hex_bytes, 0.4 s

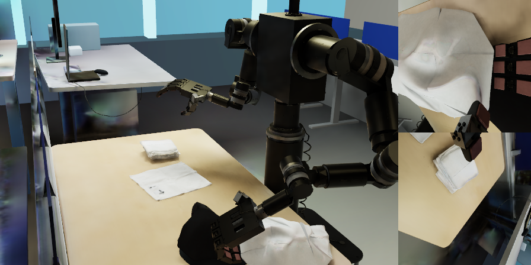R -98 692 2251, -87 37 -33, -36 1 93, 117, tips -37 84 167, 68 210 227, 65 238 202, 65 257 170. L 142 854 1332, -34 25 91, 28 -89 35, 58, tips -22 -98 158, -22 -157 170, -29 -180 146, -28 -198 118. Camera 948, 0 34 94, 100 0 0

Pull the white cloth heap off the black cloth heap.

8008008008008008000008008008008008008008008008008008008007D97E6805800800800874800800800800800800800800800800800800
